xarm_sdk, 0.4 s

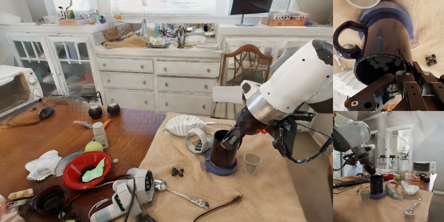R 467 72 122, 46 -5 -89, 9 100 -1, 9. Camera 384 532 507, 45 -73 -51, -85 -52 -1
arm.set_servo_cartesian([467.1, 72.3, 122.4, -179.1, 27.4, 175.3])
arm.set_gripper_position(89)

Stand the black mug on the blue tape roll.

arm.set_servo_cartesian([475.2, 75.0, 116.8, -179.7, 27.1, 175.6])
arm.set_gripper_position(0)
